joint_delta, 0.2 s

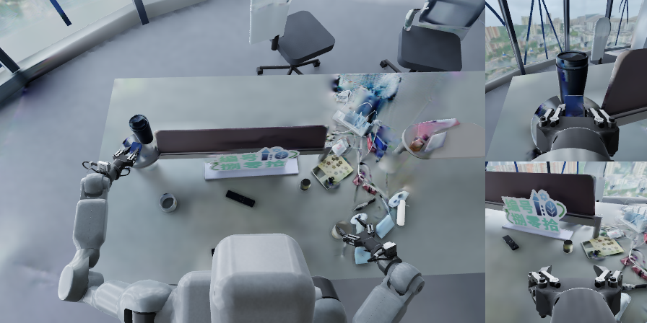R joints 83 -74 -85 115 4 -29 -78, 290 -462 217, 75 29 -59, 36 -93 0, 89. L joints 37 -35 -12 -70 -42 22 25, 670 455 222, 85 -26 -45, -29 -96 0, 35. Camera 17 -2 1394, 44 -3 -90, -4 -100 1

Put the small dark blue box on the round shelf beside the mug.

L438491505537510538493490
